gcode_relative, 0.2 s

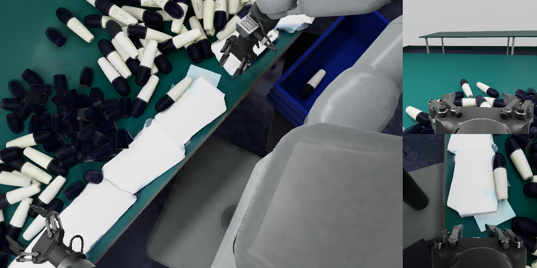R 236 -379 78, 15 42 -90, 94 -33 0, 45. L 530 211 217, 95 -15 -27, -16 -99 -1, 89. Camera 154 -13 1210, 7 -15 -99, -91 -41 0

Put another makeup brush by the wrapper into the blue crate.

T1 G91 G1 X12.4 Y9.1 Z0.0 A-0.3 B-0.3 C-0.1 S45.6
